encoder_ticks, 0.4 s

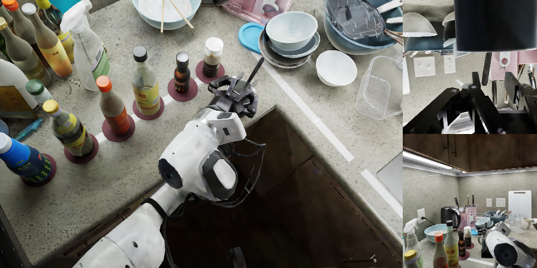R joints 97 88 -64 -142 52 192 60, 592 11 144, 78 -59 -21, 61 79 4, 36. Camera 156 201 853, 37 -8 -92, -4 -100 7
3156,3049,1322,437,2635,4228,2729,36

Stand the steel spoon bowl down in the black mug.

3216,3013,1312,391,2632,4205,2719,55
